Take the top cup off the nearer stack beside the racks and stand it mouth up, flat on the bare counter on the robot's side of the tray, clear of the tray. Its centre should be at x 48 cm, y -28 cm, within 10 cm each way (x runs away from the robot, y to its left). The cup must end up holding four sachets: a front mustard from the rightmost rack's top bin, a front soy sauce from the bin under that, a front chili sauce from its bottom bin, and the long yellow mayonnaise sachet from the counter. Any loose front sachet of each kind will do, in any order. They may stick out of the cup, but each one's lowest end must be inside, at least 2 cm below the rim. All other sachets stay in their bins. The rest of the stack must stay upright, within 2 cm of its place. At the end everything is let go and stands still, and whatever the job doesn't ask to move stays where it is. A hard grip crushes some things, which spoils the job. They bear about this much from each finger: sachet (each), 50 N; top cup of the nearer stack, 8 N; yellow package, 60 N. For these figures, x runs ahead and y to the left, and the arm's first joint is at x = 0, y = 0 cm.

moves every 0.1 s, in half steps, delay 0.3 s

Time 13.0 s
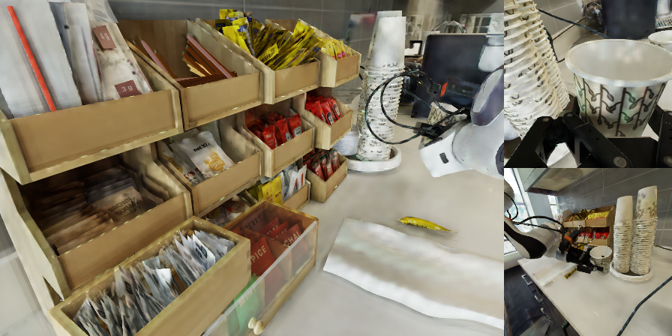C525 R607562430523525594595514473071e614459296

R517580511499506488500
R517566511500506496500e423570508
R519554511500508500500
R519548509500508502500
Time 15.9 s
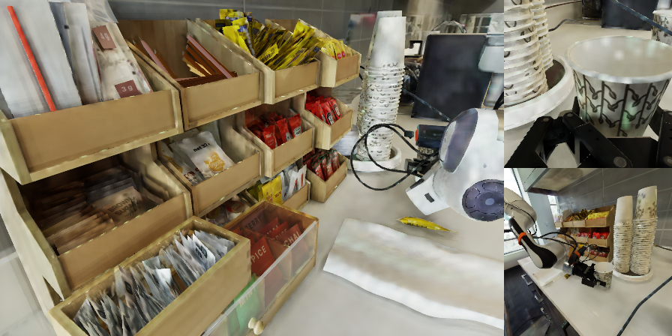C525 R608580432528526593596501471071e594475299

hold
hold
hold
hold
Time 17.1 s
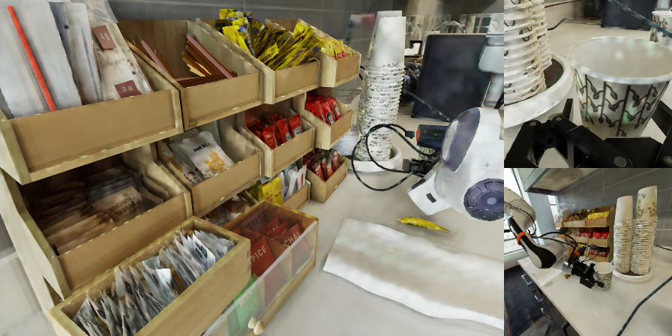C525 R608580431528526592596500471087e596473297

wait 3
R495496486
R490492471
R482484445
R478480424
R472464398500502502500
R469450379500502504500
R461434399492510523460e632402448
R458428423483516545460e668394484
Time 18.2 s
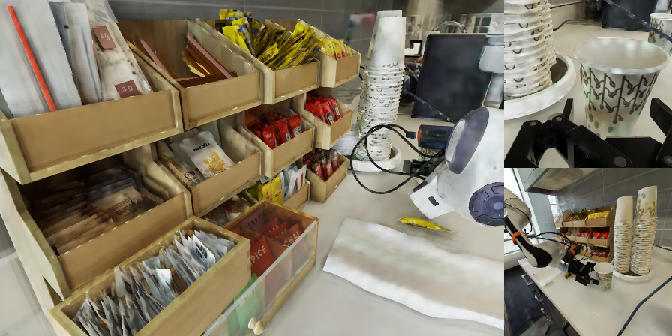C525 R605577423527525593596499472087e600469291

R459430461475524560460
R461436485469526570469
R458448499464528576479
R447444508468526578489
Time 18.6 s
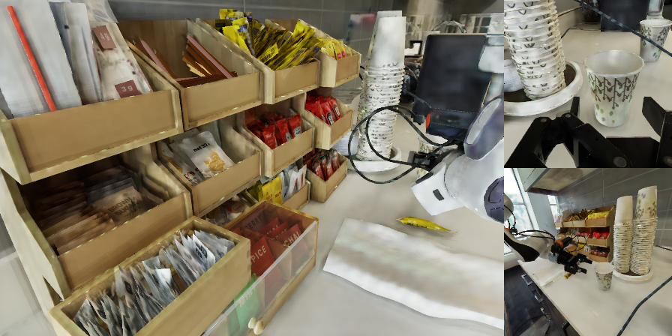C525 R597562410528533590592517465059e617458283

R433424515474526576500
R424406520482524577500
R420394520484524577500
R422388522488524575500
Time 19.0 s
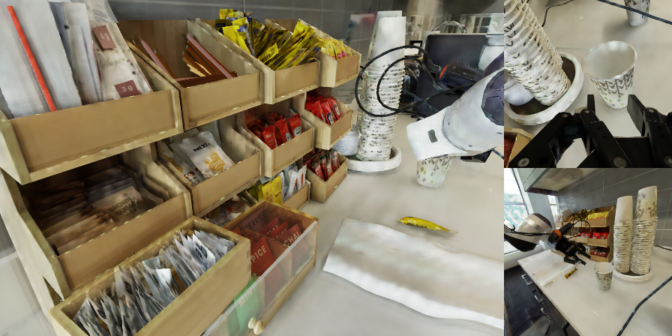C525 R594559409526557578576537447043e631451284

R424382522488526575500
R424380522488526575500
R422378522488526577500
R422376524488526577500
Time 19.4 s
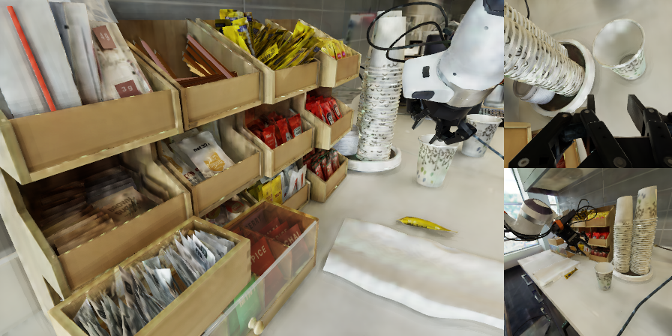C525 R586550410513574566550553432043e637449283

R424376526488526577500
R422376526488526577500
R422374528488526577500
R422372528488528577500
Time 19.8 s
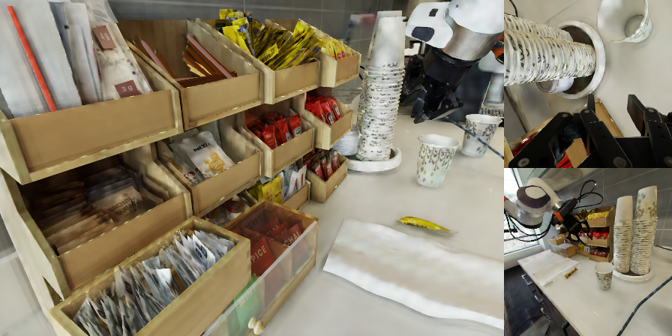C525 R578538411494582557518557420043e643448282

R424368528488528579500
R426366531488528579500
R428364531488528579500
R430362531490530577500
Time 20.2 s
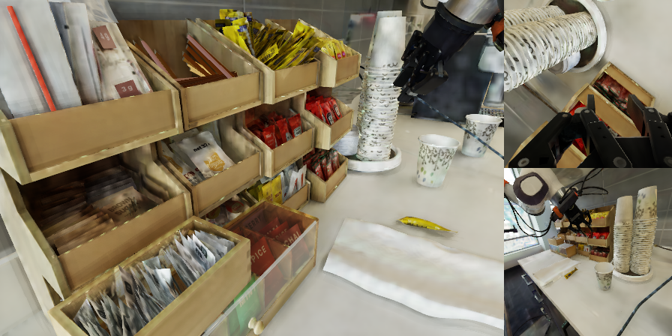C525 R569528412472582550485548413043e647448284

R434366529491528572500
R440370528493526566500
R450382526496522556500
R460390527498518548500
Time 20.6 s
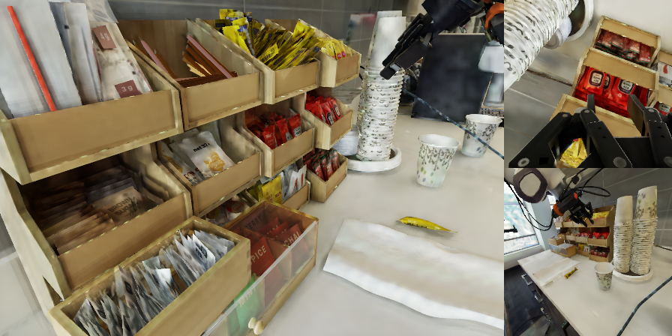C525 R560517413451574547458527413043e650448286

R470402526503514536500
R478410524506512527500
R484420523509508519500
R489424519511506515500
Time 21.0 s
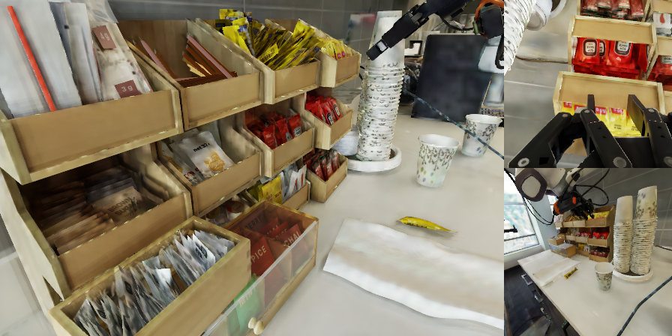C525 R554510414440565546446510417043e651447288

R493428519511506513500
R493428518511504511500
R495428518511504511500
R495428518511504509500
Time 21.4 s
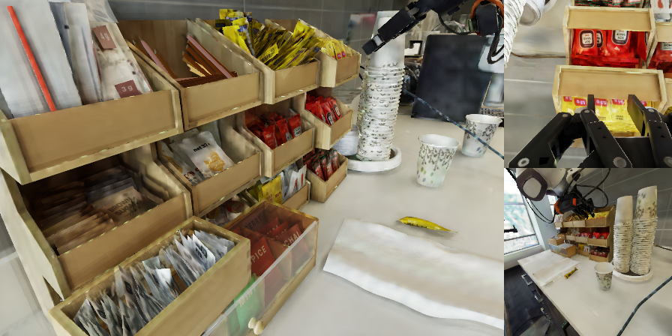C525 R553509415438563547444507417043e651447288

R495438514509502509500
R498458506506502504500
R502478500
R504494496
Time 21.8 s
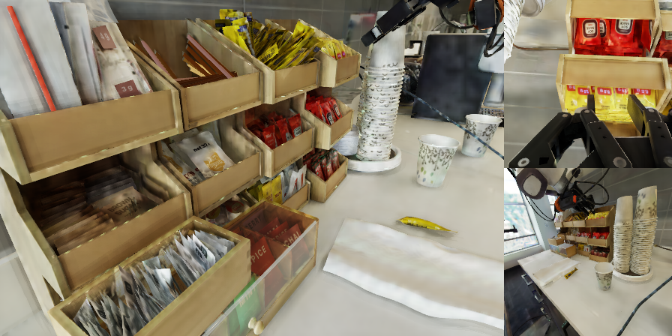C525 R552502417437559550442508419043e651447288

R504500494
R504504494
R504506494
R504506494
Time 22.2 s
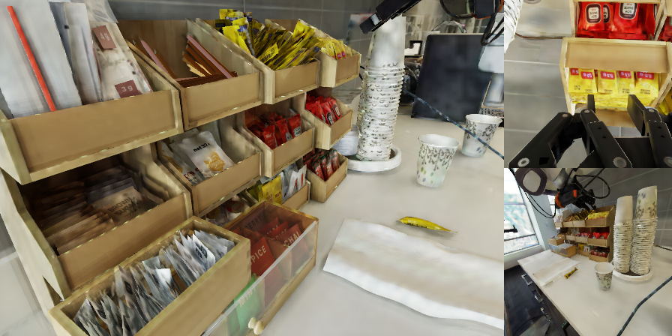C525 R552500418436558551442508419043e651447288

R504506494
R504506494
R504504496
R502502496
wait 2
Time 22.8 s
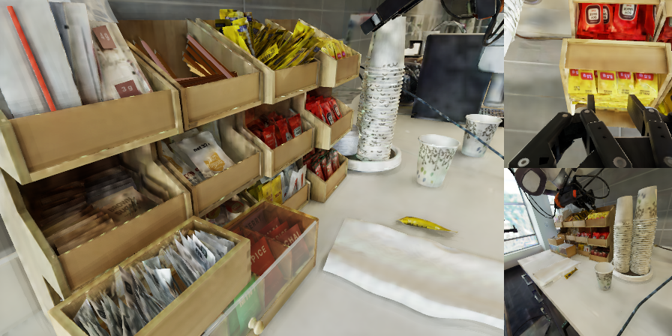C525 R552500417436558551442508419043e651447288

hold
hold
hold
hold
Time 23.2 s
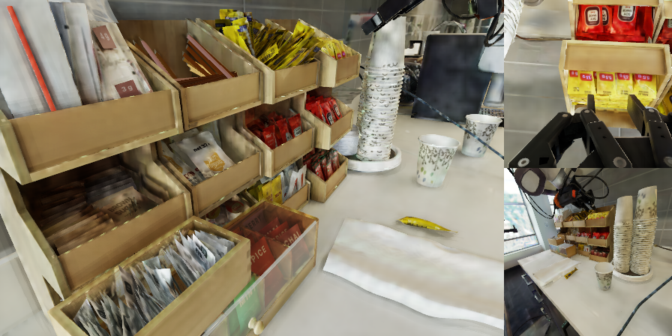C525 R552500417437558551442508419043e651447287

R483514513500498500500
R466526524
R466526526
R455528535502496502500
